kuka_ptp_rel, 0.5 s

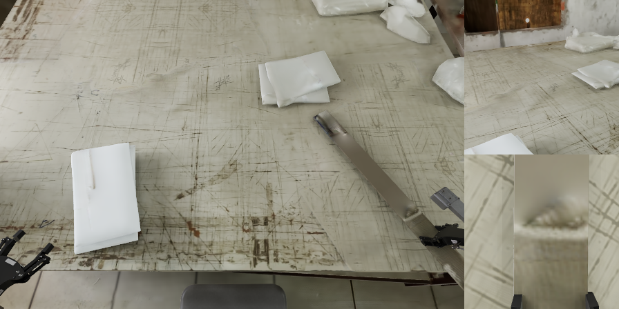R joints 66 93 -97 -76 46 24 40, 331 -597 52, 28 4 -96, 46 -88 9, 55. L joints 50 17 -70 -122 -41 21 -66, 261 428 290, 90 -36 -25, -37 -93 0, 70. Camera 157 5 884, 47 0 -88, 0 -100 0

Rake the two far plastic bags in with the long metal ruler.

R: PTP_REL {A1 7.46, A2 3.48, A3 -8.20, A4 2.12, A5 2.81, A6 -1.13, A7 -1.87}
R: GRIP(13.8)
